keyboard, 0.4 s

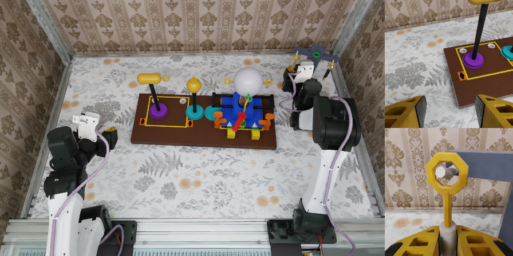R 344 835 726, -5 4 100, 100 1 5, 11. L -285 759 437, 24 43 87, 96 -1 -26, 44. Camera 959, -2 87 50, 100 3 0

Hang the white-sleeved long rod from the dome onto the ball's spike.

R> a3 r11 s40 k2 q1 x11
